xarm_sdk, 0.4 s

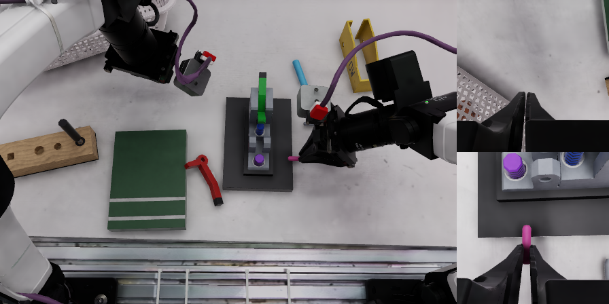R 236 -107 52, 1 81 -58, 100 -6 -8, 7. L 367 176 111, 10 -12 -99, -93 34 -14, 5. Camera -3 17 690, 36 1 -93, 1 -100 -1
right.set_servo_cartesian([236.4, -106.6, 52.1, -172.4, -54.1, 80.3])
right.set_gripper_position(68)
left.set_servo_cartesian([366.8, 175.8, 111.3, -172.2, -4.5, -110.7])
left.set_gripper_position(47)

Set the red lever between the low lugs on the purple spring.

right.set_servo_cartesian([254.1, -82.8, 75.9, -180.4, -58.4, 88.4])
right.set_gripper_position(0)
left.set_servo_cartesian([366.9, 175.8, 111.3, -172.3, -4.4, -110.7])
left.set_gripper_position(36)
